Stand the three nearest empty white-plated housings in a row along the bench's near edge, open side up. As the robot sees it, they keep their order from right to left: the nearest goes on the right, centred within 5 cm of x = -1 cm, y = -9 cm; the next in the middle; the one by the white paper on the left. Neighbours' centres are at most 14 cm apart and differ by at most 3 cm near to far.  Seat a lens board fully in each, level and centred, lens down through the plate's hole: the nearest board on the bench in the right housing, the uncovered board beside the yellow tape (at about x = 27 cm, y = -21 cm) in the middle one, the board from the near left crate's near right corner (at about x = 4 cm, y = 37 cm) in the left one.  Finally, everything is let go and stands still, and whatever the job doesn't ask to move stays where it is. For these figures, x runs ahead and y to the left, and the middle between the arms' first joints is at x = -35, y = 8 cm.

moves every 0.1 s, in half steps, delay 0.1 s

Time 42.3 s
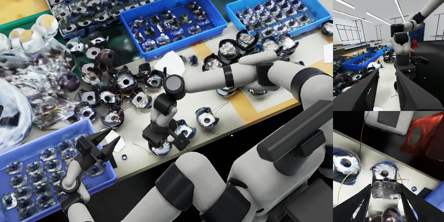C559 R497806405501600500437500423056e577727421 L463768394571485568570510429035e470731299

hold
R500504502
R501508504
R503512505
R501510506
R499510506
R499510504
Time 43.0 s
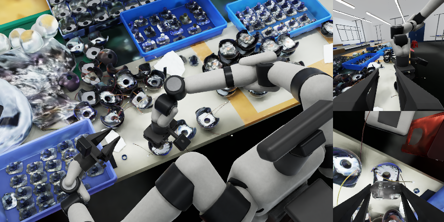C559 R498808406501600500437501423056e577728421 L463768394571485568570510429035e470731299

R498510499
R498508499
R496510499
R496510499
R498510499
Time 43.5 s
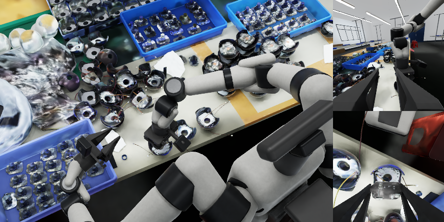C559 R498811407501600500437501423056e577729420 L463768394571485568570510429035e470731299

R498508499
R498510500
R496510499
R496510499
R496510499
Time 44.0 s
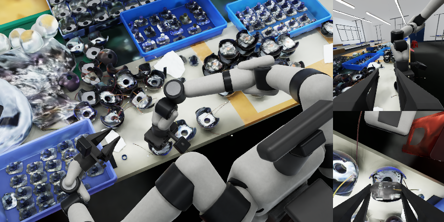C559 R498814407501600500437501422056e576731419 L463768394571485568570510429035e470731299

R498510499
R498510499
R498508499
R498504500
hold
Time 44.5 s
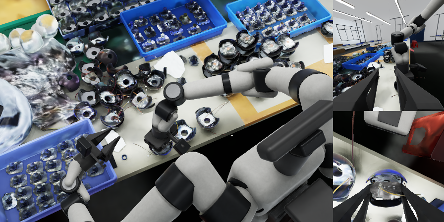C559 R498816407501600500437501422056e576732419 L463768394571485568570510429035e470731299

hold
R496498499
R496498499
hold
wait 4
R500500500500500500520
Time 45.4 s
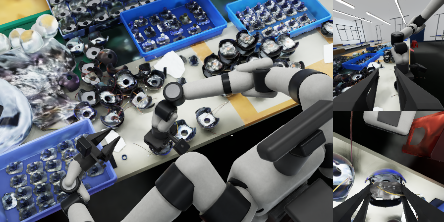C559 R497816406501600500437501422056e575732419 L463768394571485568570510429035e470731299

R500500502500500500520
R500500502500500500515
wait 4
R500494500
R500488500
R500466500
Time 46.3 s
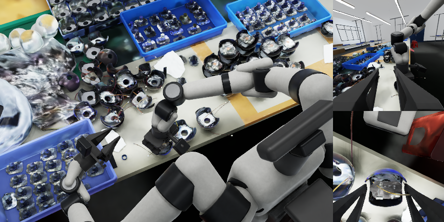C559 R497816406501600500437500423074e576731419 L463768394571485568570510429035e470731299

R498444500
R505434519504506501500
R511434537507512503500
R518456561509520504462
R522474577512526506462
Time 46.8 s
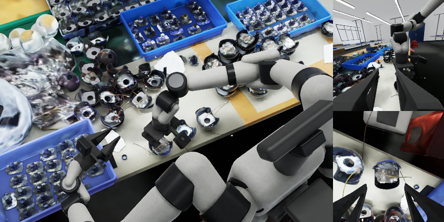C559 R498803410498600501432500427061e580726422 L463768394571485568570510429035e470731299

R522490559507520504474
R521494557507520504495
R517494566508524506500
R517496564510524506500
R524500566509524504500
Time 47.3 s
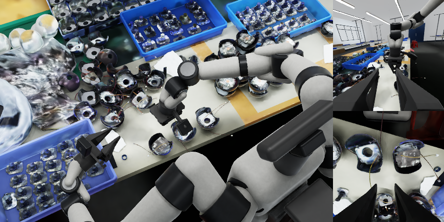C559 R502802425496600508420501440034e588723425 L463768394571485568570510429035e470731299

R521498563508524506500
R521500563508522506500
R523500562507522504500
R523502564507522504500
R522500569509522504500
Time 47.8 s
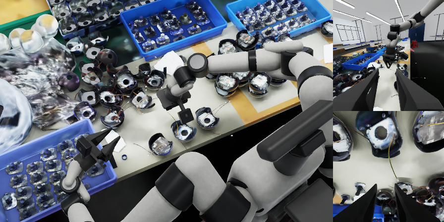C559 R507801441493598516409500458034e594721425 L463768394571485568570510429035e470731299

R527502572509522502500
R527504574507522503500
R528502576509522502500
R528506576509524502500
R525508570509522502500
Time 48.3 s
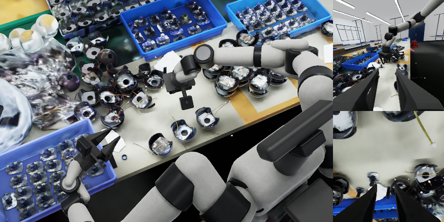C559 R511802458494597524404500474034e596721426 L463768394571485568570510429035e470731299

R523510564506520501500
R513506538504512501500
R509512529504512501500
R505516523504512501500
R505518523504512501500
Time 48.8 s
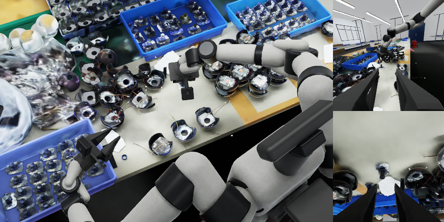C559 R516804470497595530401501487034e596722426 L463768394571485568570510429035e470731299

R506516519502508501500
R502512516502506501500
R501508514502506501500
R500506510502506501500
R500506508
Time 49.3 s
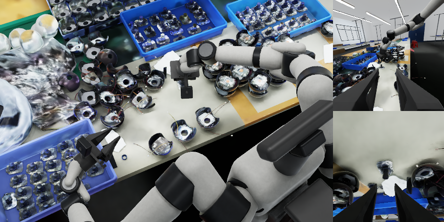C559 R518807475499594533400501494034e595724425 L463768394571485568570510429035e470731299

R502506510502504501500
R502506510502504501500
R502506508500504502500
R499502506
hold
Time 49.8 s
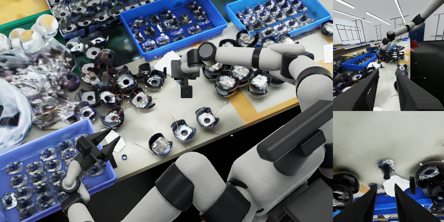C559 R519809477499594534400500497034e594725425 L463768394571485568570510429035e470731299

hold
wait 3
R498508500
R499516502500502498500
R499530504
R497538503
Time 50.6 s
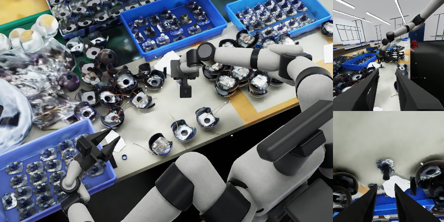C559 R518811478500594534400501498034e592727425 L463768394571485568570510429035e470731299

R498536500
R498532499
R498522499
R498514499
R500508498
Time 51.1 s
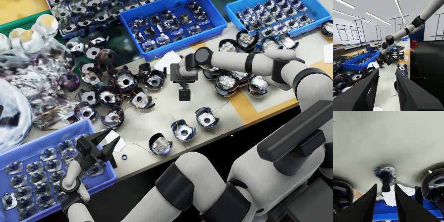C559 R518817479500594534400501498034e589730424 L463768394571485568570510429035e470731299

R500502500
R501502498500500500472
R500502498500500500472
R501502498500498498484
R501502498500498498493
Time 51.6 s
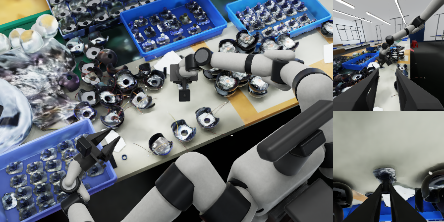C559 R518818479500594534400501498015e589730423 L463768394571485568570510429035e470731299

R500500498500500500493
R500500498500500500493
R501490498
R503480497
R501460496
R504448501
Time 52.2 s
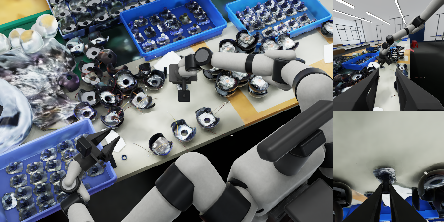C559 R517816477499594533400500497014e590729424 L463768394571485568570510429035e470731299

R503448505
R503458505
R504480501
R505492503
R502496501
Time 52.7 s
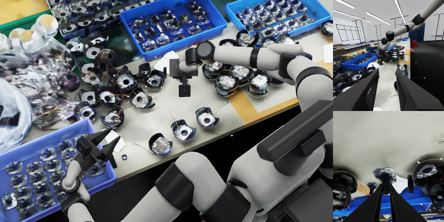C559 R517808477499594533400500497014e593725425 L463768394571485568570510429035e470731299

R502496501
R502496501
R502496501
R502496501
R500496502
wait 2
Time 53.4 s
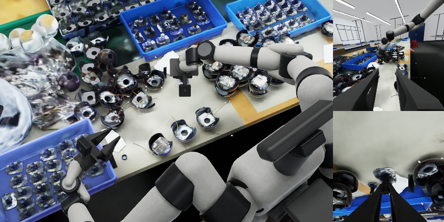C559 R517808477499594534400500497014e593725425 L463768394571485568570510429035e470731299

hold
hold
R501488496496504501490 L505500505502500501540
R502478491492508502490 L512500507505500505540
R505454487484514504490 L524498517512500509529
R508438482478520503490 L535496525517502510510
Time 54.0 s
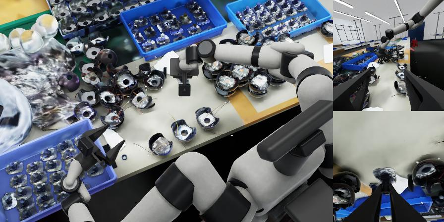C559 R518806475500596529400500501014e595724426 L465769395572486568569513429071e470732300

R508428482475524506490 L542494529517502512500
R508430480473524506490 L542494529520500514500
R509448477472524504490 L542492529520500514500
R509464477472526504490 L542492531520502514500
R507474476472526504490 L542492531520502514500
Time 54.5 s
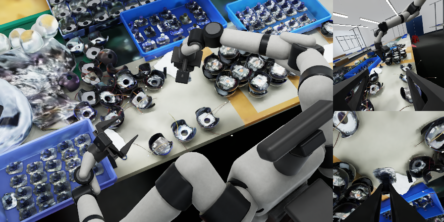C559 R520791468500600504402500522014e599718427 L475768401575485564565532431077e471736303

R509478475470526505490 L542492531520502514500
R509482475470526505490 L538494530520500516500
R508484473470526505490e511480502 L536494531520500516500
R510486471470524505490e510476500 L536492531520500514500
R509480477472526504490 L536488531520500514500
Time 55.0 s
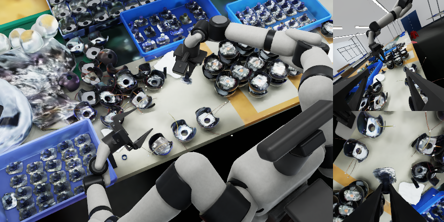C559 R521786459495597477410505542014e602716427 L486767407579485560558551436077e473741309

R509476486473528506490 L536490531520500516500
R510480481473526506490 L536490531520500516500
R508482473470524505490 L538490530520500514500
R510486471470526503490e516484498 L540490530520502514500
R510486473470526505490e518482498 L542490529520502514500
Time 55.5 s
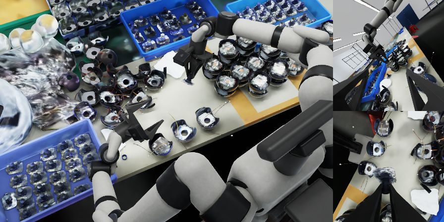C559 R523780453483588455421515559014e606713427 L495766414581489557548568445077e475746314

R508480480473526506490 L546490528521502512500e527540520
R509480484472528504490 L544488529521502512500e529542520
R505480478472528504490 L546492528519502512500
R505484476472526504490 L545490526519502512500
R507484478473526506490 L541488525521502512500
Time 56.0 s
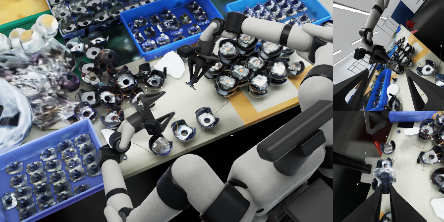C559 R525775446469572438435531569014e612711426 L505766421584492554537582456077e481754319

R508484480473528506490 L540490523522502513500
R510486479470528505490 L540490523522502513500
R510486479470526505490 L524488515513502505500
R508486480472526504490e528488489 L510490506506502499500
R508486480472528504490e528486489 L500496500
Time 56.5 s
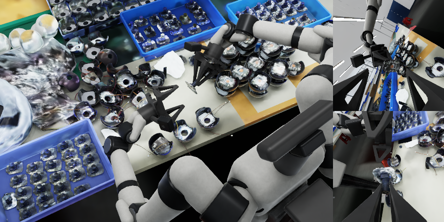C559 R526770439451552430449547572014e619710424 L513765425585493552527591467077e487760325

R509486477472528502490 L498496500
R510484479474526502490 L499496502
R510490481476522502490 L499494502
R509498486482516500490
R505504495492508500490 L507496504
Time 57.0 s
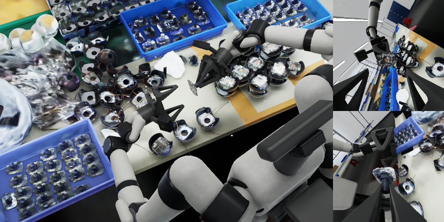C559 R527764433435534432462563568014e625707421 L513764425585493552527591467077e487760325

R502508501 L514498507
R500506502 L516498509
R500506502 L514500507
R500506502 L514500507
R500506502 L514502507
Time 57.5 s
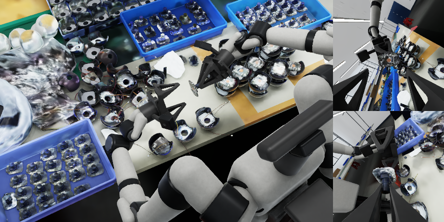C559 R528764433434532432463564567014e626707421 L515763427585492551528591468077e488760326

R500504502 L516500507
L511500504
L507500503
L504502501
L504502501
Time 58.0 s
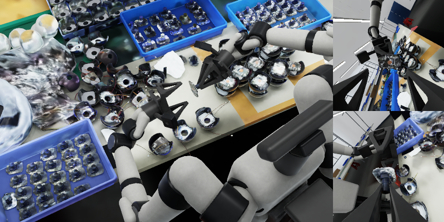C559 R528765433434533433463564567014e626707421 L516763427585492551528591468077e489761326

hold
hold
hold
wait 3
L513500505
L525500511
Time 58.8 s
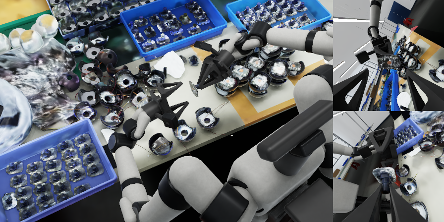C559 R528765433434533433463564567014e626707421 L517764428585493552527591468077e490761326

L523500509
L516500509
L514500509
L516498509
L514498507
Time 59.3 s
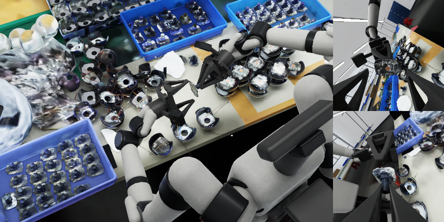C559 R528765433434533433463564567014e626707421 L522764430585492551527591468077e492763327

L512500506
L507500504
L507500504
L507500504
L510500506
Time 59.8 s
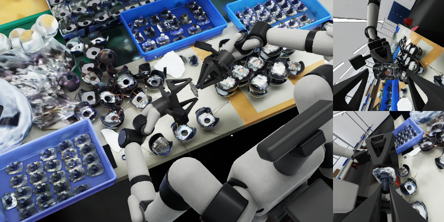C559 R528765433434533433463564567014e626707421 L524764431585492551528591468077e493764328

L507500503
hold
L500500500500498500469
L500500500500498500469
L498500499500500500481
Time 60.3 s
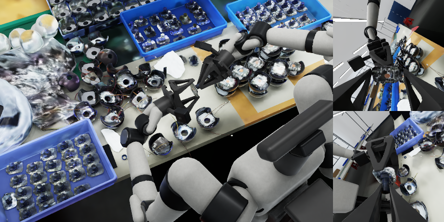C559 R528765433434533433463564567014e626707421 L526763432585492552528591468061e494765328

L498500500500500500490
L496500501500500500490
L498502500500500500490
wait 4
R500500500500500500522
R500500500500500500522
R500500500500500500518
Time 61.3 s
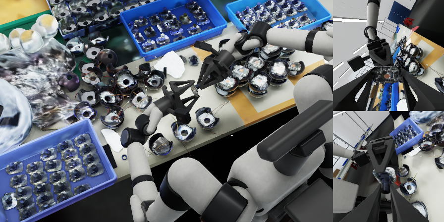C559 R528765433434533433464564567025e627707421 L526764432585492552528590468057e495765328

hold
hold
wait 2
R514498509 L498498499499500504490
R528498516 L495500497497500507490
R542500531505496497500 L490500494496502511490
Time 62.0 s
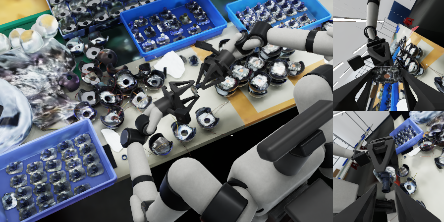C559 R529765433434533433463564567035e627707421 L526764432585493552527591468057e494764328

R550506546511494493500 L488504493493504516490
R534512550521490491500 L493510496491504523490
R513516546526484488500 L501514498490504527490
R495518542530480487500 L510522500487506532490
R486518536530478487500 L515528501485506534490
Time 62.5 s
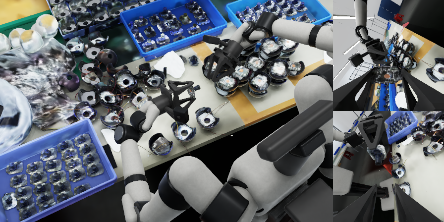C559 R538769444443549434463556574035e626705421 L524766431586510550512592461057e489761326

R488520536530478487500 L515526501487506534490
R489520540532478486500 L515526501487506534490
R487518540532478486500 L513528501485506534490
R486518538530478487500 L513526503487506534490
R488520536529478485500 L513524503488506536490
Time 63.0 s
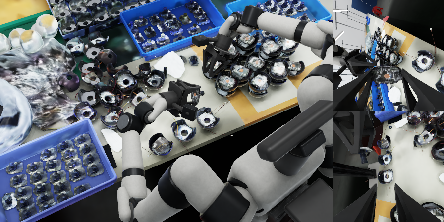C559 R537776455463573443455540580035e617707425 L528773431582539542484586451057e485757327

R490524535529478485500 L515524503488506536490
R487524534529478485500 L513522501487506534490
R488522536529478485500e456490506 L511524504487506534490
R488524538529478485500e454490505 L513522503487506534490
R488522544531478485500 L515518505489506533490
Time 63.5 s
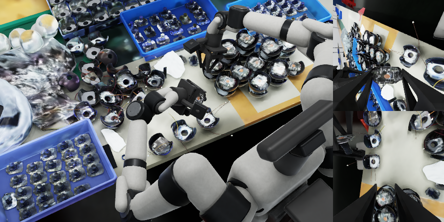C559 R536783465487591461443525578035e607707427 L532781432566569531456569442057e483752332

R484524547534478486500 L515516505489506533490
R484528547532478486500 L513518505489506533490
R485532549531478485500 L516518507489506531490
R485532551531478485500 L514518507489506531490e501472539
R483532549531478485500 L513520505487506534490e501468541
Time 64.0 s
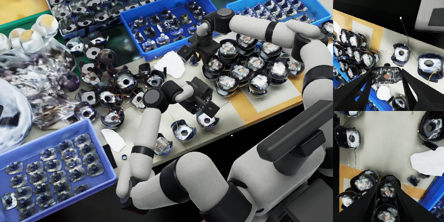C559 R534790478503599486433513573035e598709427 L536786432548585521438550440057e484748338

R483532549531478485500 L508522506488504536490
R483532549529478485500 L508520508489504533490
R482534547530478487500 L512522506487504532490
R484536545530478487500 L512522506487504532490e510452551
R485540542529478485500 L513520505489506533490e511442557
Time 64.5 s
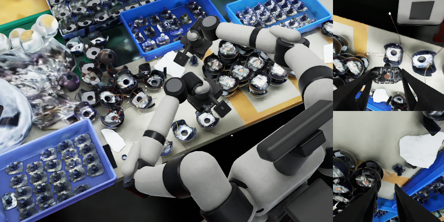C559 R532796492516597516421503561035e586713426 L539793432522597509424522439057e486743348

R486544538529480483500 L504528509491506533490
R485544532527480485500 L505538511492504528490
R485532514517486492500 L503534503492502520490e520472534
R488528511515488492500 L504514499496500507490e505464523
R492524518517488492500 L498492511
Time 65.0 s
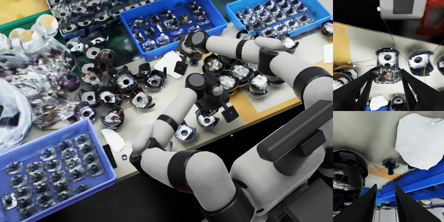C559 R530805501523588541412501548035e576719423 L541802432500600499419499441057e491735358

R491528516517488492500 L498490511
R491526504509492494500 L503500503
R491514496 L505508503e500478508
R493504496 L502514501e502476510
R495502497 L499512502
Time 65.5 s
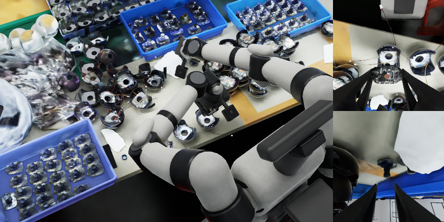C559 R530809505525583551410501543035e571722421 L541802433500600500419499441057e491730360

R496500499 L501510504
R496500499 L503510503
R495502497 L502512501
L502514500e503492505
L502514500e503490505
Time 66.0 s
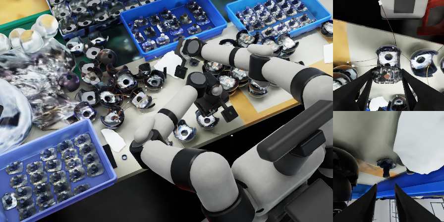C559 R529809504525583551410501543035e571722421 L540804434500600500420500440057e491729361

L500504502
L501496506
L503498503
L503498503
L503498503
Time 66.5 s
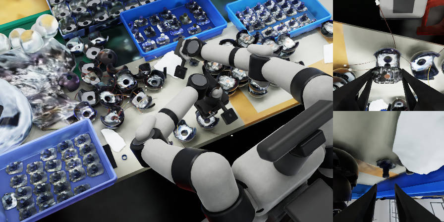C559 R529809504524583551409501542035e570722421 L541806433499600500419499441057e492728361

hold
hold
hold
L498504499
L499508496
L497512497
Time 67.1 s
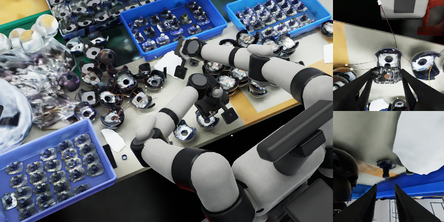C559 R529809504524583551409501542035e571722421 L541806433500600500419500441057e492728361

L495514495
L497514495
L499516494
L497518495
L499518494
